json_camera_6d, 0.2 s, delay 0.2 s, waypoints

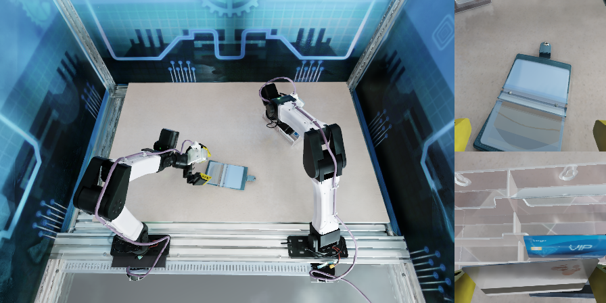R 241 -132 1067, 42 2 91, 63 71 -31, 85. L -71 55 967, 86 20 46, 7 86 -50, 93. Camera 953, -1 -50 -87
{"right": {"position": [0.241, -0.132, 1.067], "rotation": [0.649, -0.704, -0.289, 0.632, 0.710, -0.311], "gripper": 0.085}, "left": {"position": [-0.071, 0.055, 0.967], "rotation": [0.498, -0.467, -0.730, 0.067, 0.861, -0.505], "gripper": 0.093}}

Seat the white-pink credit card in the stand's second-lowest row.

{"right": {"position": [0.225, -0.172, 1.073], "rotation": [0.505, -0.679, -0.533, 0.603, 0.719, -0.345], "gripper": 0.074}, "left": {"position": [-0.071, 0.055, 0.967], "rotation": [0.496, -0.468, -0.731, 0.065, 0.860, -0.507], "gripper": 0.093}}
